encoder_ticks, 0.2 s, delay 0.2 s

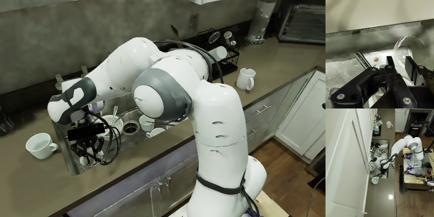R joints 7 22 17 -113 11 115 28, 456 266 -23, -40 14 -91, 17 98 7, 24. Camera -89 264 705, 61 -40 -69, -55 -83 0
2130,2297,2241,767,2175,3353,2367,24

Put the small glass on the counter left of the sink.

2116,2312,2257,662,2269,3510,2338,32
